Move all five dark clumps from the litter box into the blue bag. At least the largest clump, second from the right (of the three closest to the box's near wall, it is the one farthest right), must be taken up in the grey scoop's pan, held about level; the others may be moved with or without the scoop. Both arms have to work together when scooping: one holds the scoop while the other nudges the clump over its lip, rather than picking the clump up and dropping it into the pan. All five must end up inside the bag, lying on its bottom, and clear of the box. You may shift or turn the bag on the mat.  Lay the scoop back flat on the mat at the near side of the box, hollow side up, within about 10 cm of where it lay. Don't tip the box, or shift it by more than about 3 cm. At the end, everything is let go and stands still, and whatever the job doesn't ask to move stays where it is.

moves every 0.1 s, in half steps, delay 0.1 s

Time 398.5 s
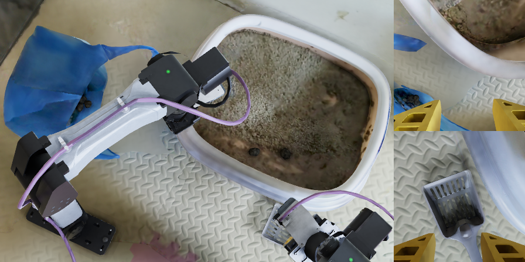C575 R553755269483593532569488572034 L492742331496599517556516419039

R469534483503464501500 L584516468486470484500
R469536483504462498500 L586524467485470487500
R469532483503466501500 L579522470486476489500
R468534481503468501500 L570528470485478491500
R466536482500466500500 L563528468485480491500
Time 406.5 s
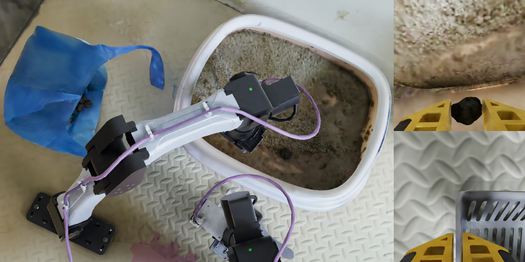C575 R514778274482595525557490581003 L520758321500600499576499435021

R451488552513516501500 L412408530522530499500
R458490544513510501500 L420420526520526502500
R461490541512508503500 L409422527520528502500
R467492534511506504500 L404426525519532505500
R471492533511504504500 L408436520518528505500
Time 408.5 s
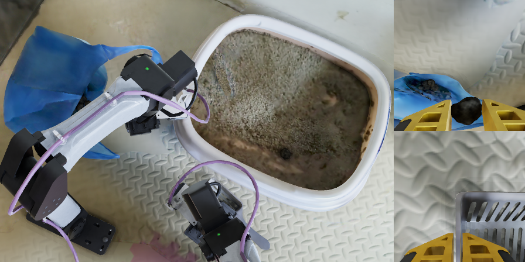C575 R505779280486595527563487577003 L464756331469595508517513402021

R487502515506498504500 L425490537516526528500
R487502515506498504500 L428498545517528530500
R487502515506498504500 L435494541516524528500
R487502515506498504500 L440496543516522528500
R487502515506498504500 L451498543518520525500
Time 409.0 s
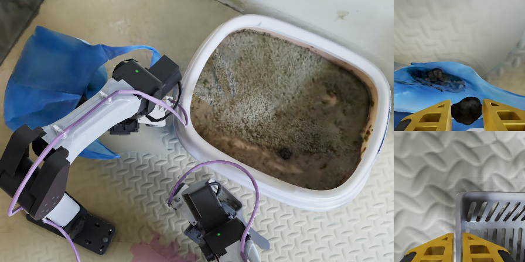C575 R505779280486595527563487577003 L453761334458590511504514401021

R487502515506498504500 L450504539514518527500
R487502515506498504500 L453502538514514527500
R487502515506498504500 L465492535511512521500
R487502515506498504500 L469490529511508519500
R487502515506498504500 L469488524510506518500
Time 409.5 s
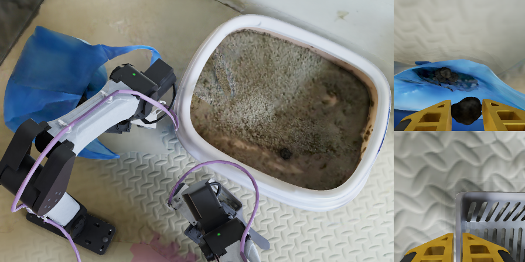C575 R505779280486595527563487577003 L448766337450585516494516401021

R487502515506498504500 L467490519508506518500
R487502515506498504500 L466490517505506517500
R487502515506498504500 L467488519505504517500
R487502515506498504500 L469488518505504517500
R487502515506498504500 L469488518505504517500
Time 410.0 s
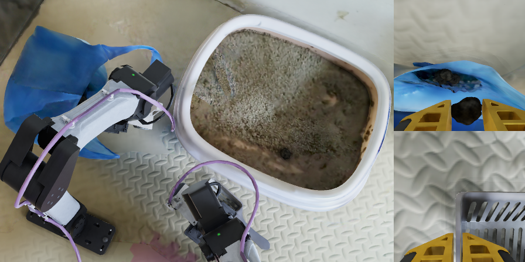C575 R505779280486595527563487577003 L445769338446583516492514401021

R487502515506498504500 L473484514506504515500
R487502515506498504500 L476478515507504512500
R487502515506498504500 L479476516507504512500
R487502515506498504500 L480474515507504512500
R487502515506498504500 L480474513507502512500
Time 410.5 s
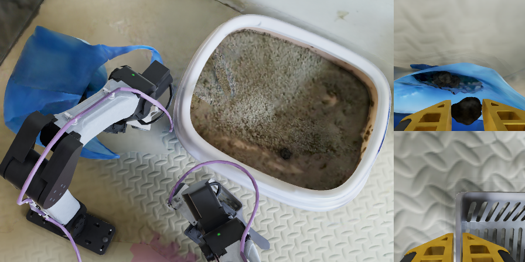C575 R505779280486595527563487577003 L444771338445582516491514401021

R487502515506498504500 L480474513507502512500
R487502515506498504500 L483476512507502510500
R487502515506498504500 L488478507505502507500
R487502515506498504500 L493482505
R487502515506498504500 L496484502
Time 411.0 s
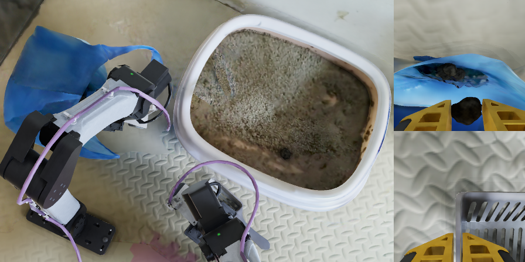C575 R505779280486595527563487577003 L442769340441579519489516402021

R487502515506498504500 L498486501
R487502515506498504500 L500488500
R487502515506498504500 L503490501
R487502515506498504500 L503494501
R487502515506498504500
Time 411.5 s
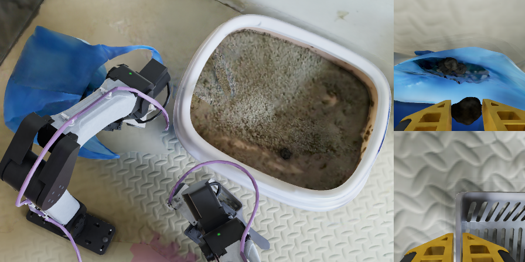C575 R505779280486595527563487577003 L442768340441578519489516402021

R487502515506498504500
R487502515506498504500
R487502515506498504500
R487502515506498504540
R487502515506498504540
R488498516508498503537
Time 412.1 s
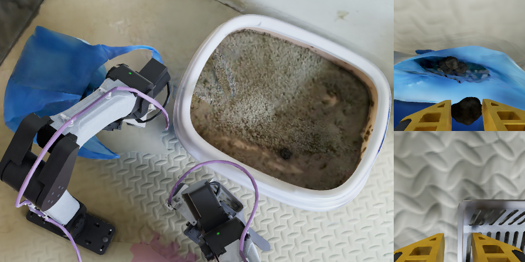C575 R505780280486596526562488577042 L442767340441579520489516402021

R491494515511500504514
R494494511508500503507
R501498506
R502498504
hold
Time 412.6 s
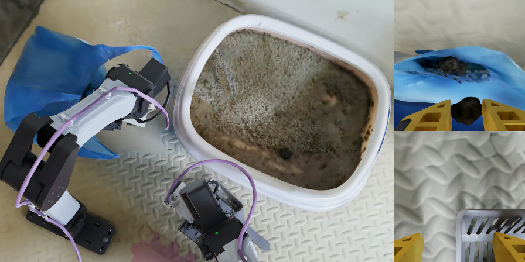C575 R503779282483594529562487577055 L442767340441579520489516402021

R504488494499500498500 L492510512501504506500
R506480489497502497500 L484518524501510513500
R504468485 L472526532500512515500
R504458485496502495500 L463534536502514519500
R495438493499500498500 L455540531498512520500
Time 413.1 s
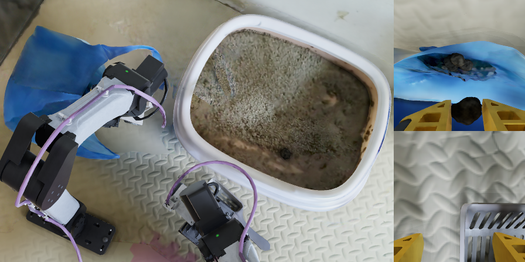C575 R503777280484595528562488578055 L439767343440577522486517402021

R488422503503500501500 L450542526495512519500
R502434495508498509500 L451540523496508517500
R521454482510496518500 L451538517498506516500
R543474468511494526500 L466532513497506514500
R556494458511490530500 L480526509499506512500
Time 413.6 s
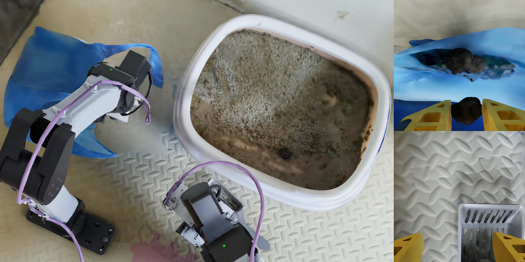C575 R504766280475589537564487576055 L430771346435573521483514402021

R554502453512486532500 L491522508500504509500
R545498452515482535500 L493522503499504507500
R534494457516480532500 L492522501499502507500
R525492458515478530500 L491522500500502509500
R516492462516476528500 L491520500499500507500
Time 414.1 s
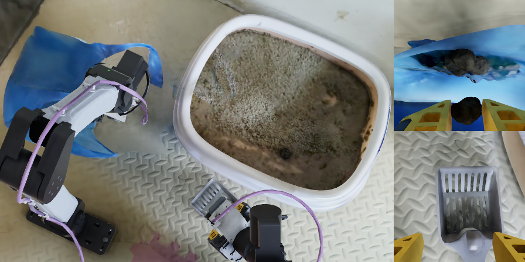C575 R518766276462579549570490571055 L430772347435573523481514403021

R513492464516478528500 L496512500
R509490466518478527500 L499504503
R505488467518480525500
R500490470515480524500
R497488473515482524500
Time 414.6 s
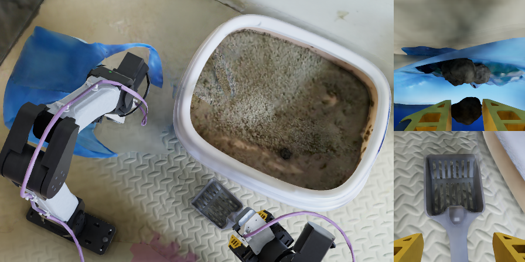C575 R528766273454569556572492569055 L429774347433571523481514403021

R495484478516484521500
R496478482516486521500
R498472486517488519500
R501468488517492519500
R507466495512498523500
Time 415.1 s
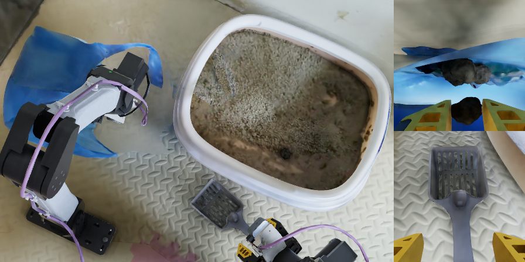C575 R531768269446563556571497571055 L429774347433571523481514403021

R509468496508504527500
R505480502507504521500
R501494508510502513500
R494504511515498504500
R492514512516496502500
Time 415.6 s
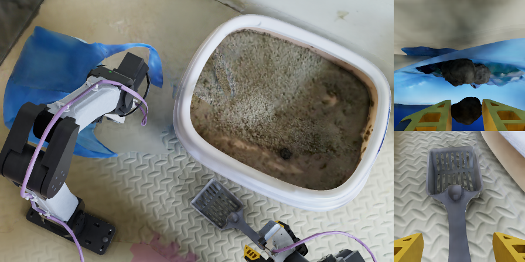C575 R535769268443558558572501570055 L429774347433571523481514403021

R486518508511496506500
R486516508508498508500
R485504506508500509500
R485502506505502511500
R485500505504502514500
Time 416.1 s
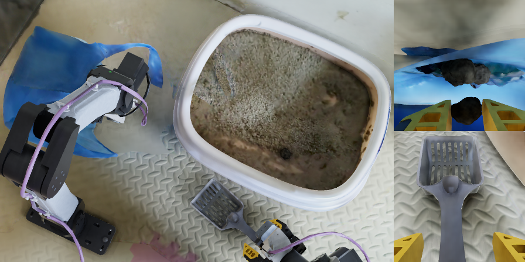C575 R535774269444557560570495571055 L429774347433571523481514403021

R482502504502502514500
R481502502500502515500
R481500502500502515500
R480498500499502518500
R480498498497504519500
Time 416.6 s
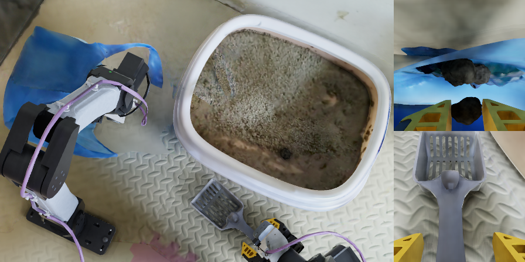C575 R534777270443557559569494572055 L429774347433571523481514403021

R480494498499504518500
R482490499499504518500
R484488498499502518500
R482486499499502518500
R484486498501502517500
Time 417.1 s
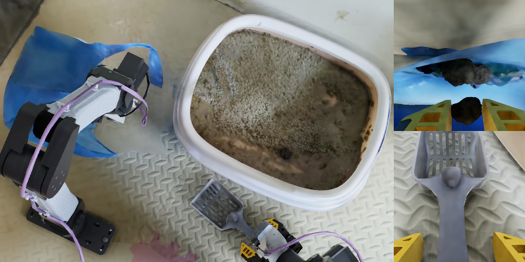C575 R533778270443557559570495571055 L429774347433571523481514403021

R485484500500502515500
R486486497499502513500
R488488497499502512500
R489492496498500510500
R492496497498500505500
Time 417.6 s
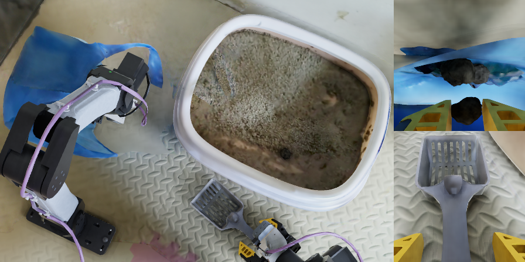C575 R532777270441553560571498571055 L429774347433571523481513403021

R497498497
hold
hold
hold
hold
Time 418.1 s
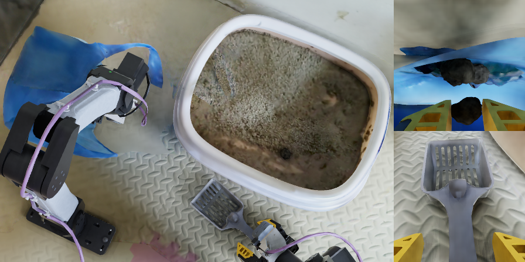C575 R531776270439552560571501571055 L429774347433571523481513403021

hold
R503502501501500497460 L500500500500500500519
R503502501501500497460 L500500500500500500519
R503502501501500497463 L500500500500500500512
R503502501501500497479
R503502501501500497479
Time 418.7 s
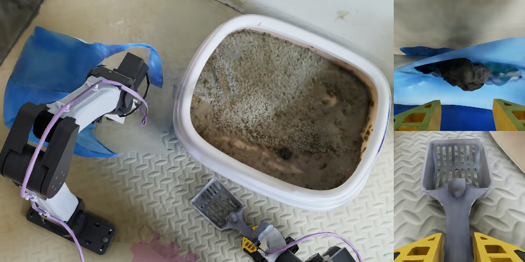C575 R531776269439552560571501571021 L429774347433571523481513403039

R503502501501500497479
R499488498498500501490 L513496490499498498500
R496474495497500503490 L526494480498494495500
R496466495 L538488477499492492500
R497462497 L550482480501492488500
R498466496497498503490 L555472485505492487500
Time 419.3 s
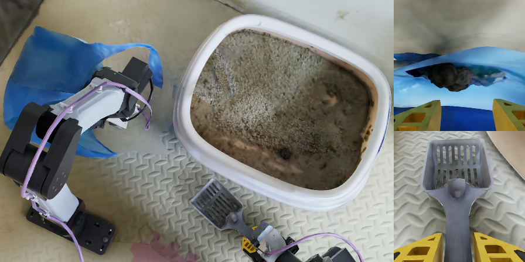C575 R531774269440552560571500571021 L431774343433572519482510402039

R498470496 L553468486508490483500
R498478496498498501490 L547466484507490482500
R501484497 L543460483506488478500
R493490494497494499490 L542454491505492476500
R484494494497488499490 L544448496503498472500
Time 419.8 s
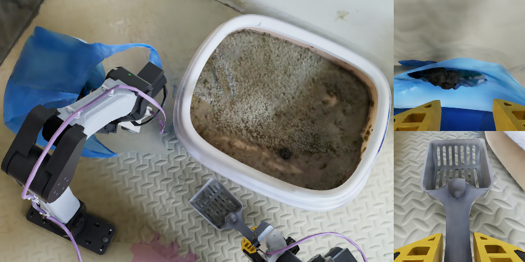C575 R530770269439552560570501571021 L439771339439577515488509401039

R472494497496482500490 L550442495499502468500
R462494499494476501490 L556440493496506465500
R460484504492474501490 L570432489491508458500
R466474513493476499490 L576428484487512455500
R477448517495482498490 L592422481485514450500
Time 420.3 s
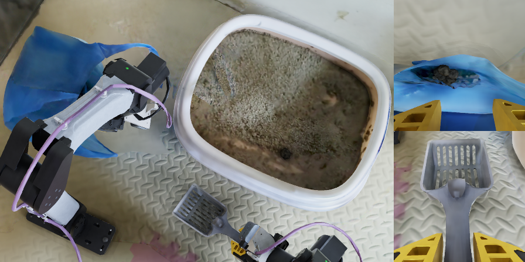C575 R523769268430553548558502582021 L447765338452587512489507401039

R486426517495486498490 L601422477484516448500
R497412514493494499490 L606426478484516448500
R501410508489498500490 L606432478485514452500
R503426501487502501490 L590442480488512457500
R508426503489502500490 L590448482487512460500
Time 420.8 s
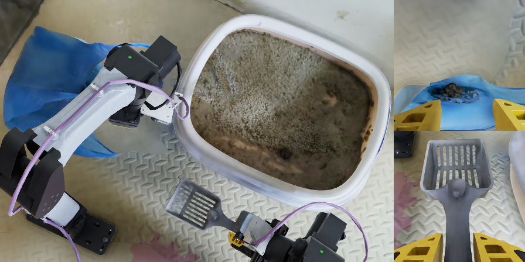C575 R522753272429555543550496587021 L465753336479598506484503401039

R515424504492504497490 L595452483487514460500
R517434508494504496490 L584460487489512465500
R524438516495506493490 L590464487489512465500
R535442524494508492490 L595464487488512464500
R537452525495510493490 L588466492490512467500
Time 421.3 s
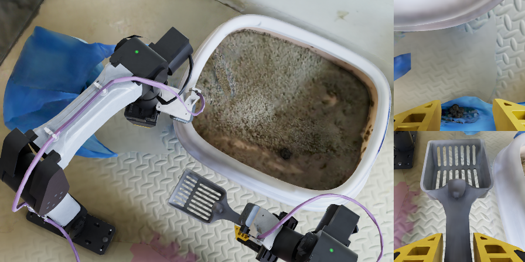C575 R524741274431558544550494586021 L477748334495600500480499402039

R545454533494512492490 L593466492490512463500
R551460537490514491490 L596466491489512461500
R548464536492512491490 L590468491491512465500
R558466542493512488490 L600474494492512462500
R563470544489514485490 L607478495492512458500
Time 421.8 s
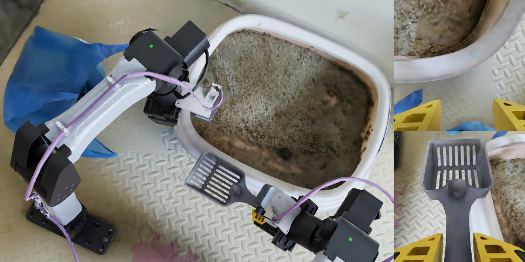C575 R532732281437562547554490584021 L491745332510599493475496403039

R560476542490512487490 L600480498494512461500
R567480543489514485490 L609484505496512456500
R572484545488514481490 L619486507498512451500
R567486543488512483490 L611484508499510452500
R571494543487510480490 L617490508500510450500
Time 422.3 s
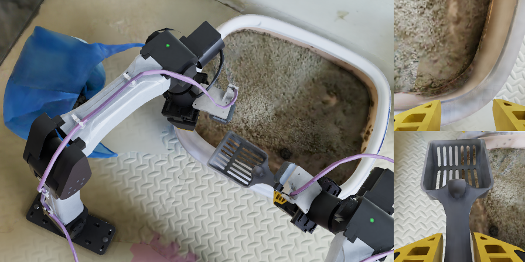C575 R542727290446569548557488581021 L503747330522596483469491405039

R578502543485510476490 L623496507497510449500
R571504537486508478490 L612494506499510452500
R574514533482508475490 L615504502497510453500
R577522532478506470490 L617508499494510450500
R568520525482506475490 L601506497494508457500
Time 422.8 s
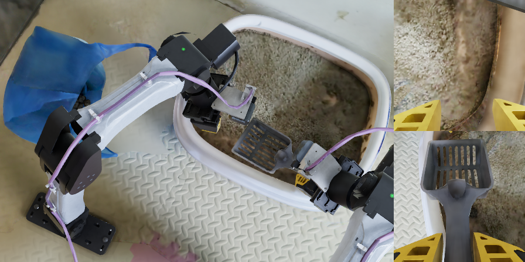C575 R555727298458580543558487581021 L518751329539589478463493407039

R569530522479504472490 L604512494493508455500
R572538519475502467490 L609512490494510450500
R571534522477500468490 L604508489494510452500
R575542517474498466490 L607514486494510450500
R576546515472496462490 L608516483493510449500
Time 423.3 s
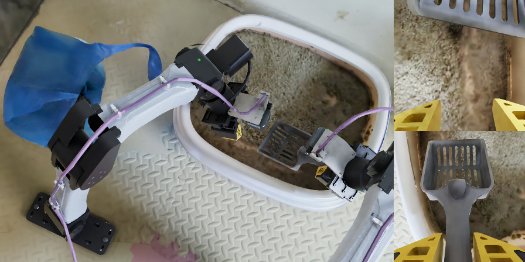C575 R564732301470589534557489581021 L529759327550581471459493409039

R567536512477494467490 L597506486494508452500
R568538510475492467490 L595508483494510452500
R570536506474490466490 L594506481494510452500
R559528505478492470490 L582498482495508459500
R549526503479492477490 L572500484497508462500
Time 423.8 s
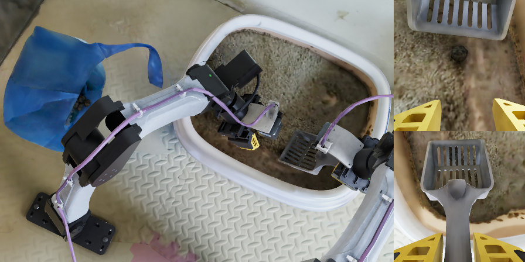C575 R575740302485597518553493585021 L541768322561570464455494411039

R545520502483492481490 L566496486498508466500
R538524507488494483490 L557500490500506470500
R530528509493494488490 L546506491500506474500
R524528509495496489490 L538504492501506478500
R518532512496496491490 L535498496501506478500
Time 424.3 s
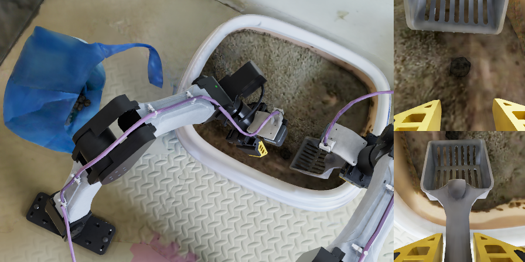C575 R578742302490599512551494586021 L545774320565566463454495411039

R514534511495496493490 L535494496502506480500
R511534510495498493490 L532494493500506480500
R509532511495498493490 L529494492498506481500
R508534509495498493490 L529496492499506483500
R510530509497498493490 L529494492499506483500
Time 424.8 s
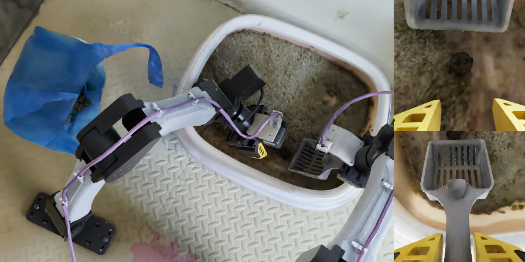C575 R578745302490599511549495587021 L545778320565566462454495411039

R513526510497500493490 L530488493501506482500
R516520511499500492490 L530482493500506480500
R517516510499500492490 L530480493500506480500
R515516509499500492490 L530480493501506482500
R514516507498500495490 L528480494501506482500
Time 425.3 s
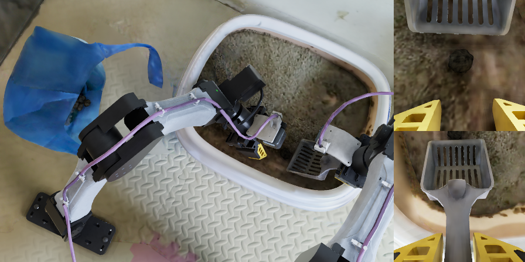C575 R577746302491599511549495587021 L546778320565566462454495412039

R512514508 L526482495502504484500
R511510504 L522484499501502487500
R506508504 L514488503502502490500
R503502503 L508494503
hold
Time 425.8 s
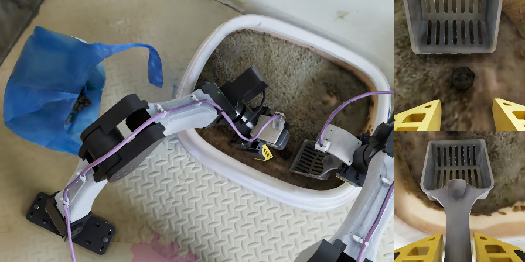C575 R579748303493599510549495587021 L549776319569561460451498413039

hold
hold
hold
hold
R501504502 L501504502500500500472
R501510506502500499490 L501510502502500499472
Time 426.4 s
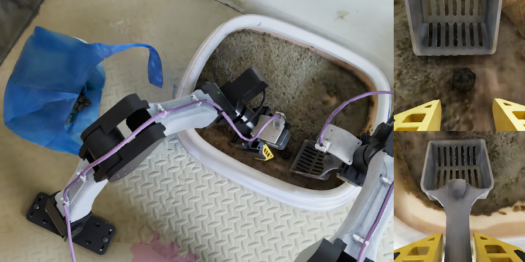C575 R579748303493599509549495587021 L549776319569560460451498413033

R501510506 L501508502502500499484
R500514504 L503510501
R496520502 L500512500
R495520498 L500514500
R494522496 L499516498
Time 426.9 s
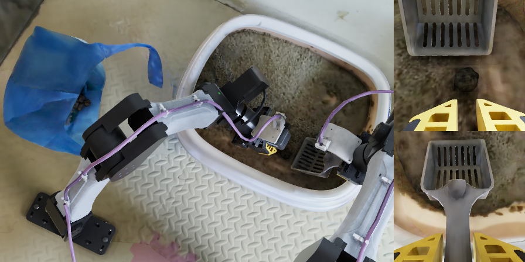C575 R580749304494599511548494587021 L550777319569560461451499413011

R494522496 L498518496
R494520496 L497516497
R495514498 L496514495
R497506499 L496510495
R497506497 L497508497
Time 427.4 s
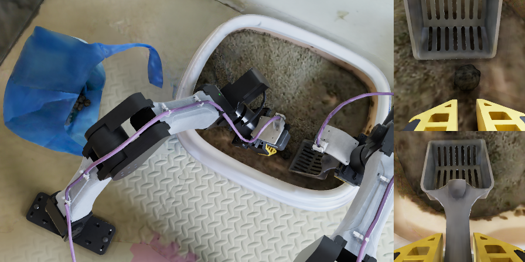C575 R579752304493599510548495587021 L550779319570560461451499413011

R497506499 L497506497
R497508499 L497506497
R497506499 L497506497
R497506497 L497504499
R495502498
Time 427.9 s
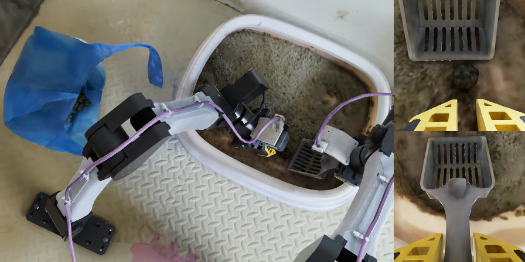C575 R579753304493599510548494587021 L550780319569560460451499413011

R495498498
R495496498
R495496498
R497496497
R497496499
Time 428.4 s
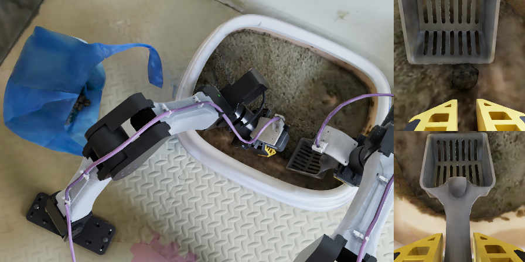C575 R579753304493599510549494587021 L550780319569560460451499413011

R497496499
R497496499
R497496499
R499496498
R499496498 L507502497499498503500
R499496498 L515502494
R499496498 L518504492
R499496498 L517504495
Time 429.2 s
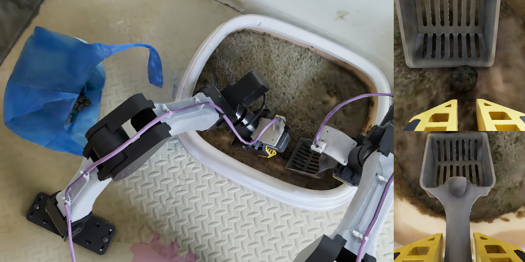C575 R579753304493599510549494587021 L551780318569560460451499413011

R499496498 L519502498
R499496498 L520504500
R499496498 L523504499
R499496498 L523504497
R499496498 L518504501
